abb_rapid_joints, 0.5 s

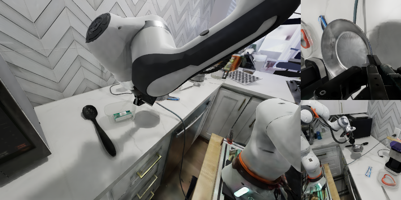R joints 15 -7 12 -127 -35 102 38, 457 72 143, 5 -63 -78, -2 78 -63, 4. Camera 209 431 408, 47 -70 -53, -81 -59 6
MoveAbsJ [15.1,-7.2,11.9,-126.8,-35.3,102.3,37.8], vmax, fine, tool0;
g_MoveTo 3.9;

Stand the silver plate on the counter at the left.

MoveAbsJ [17.5,4.5,14.9,-128.8,-37.5,107.7,50.3], vmax, fine, tool0;
g_MoveTo 0.1;
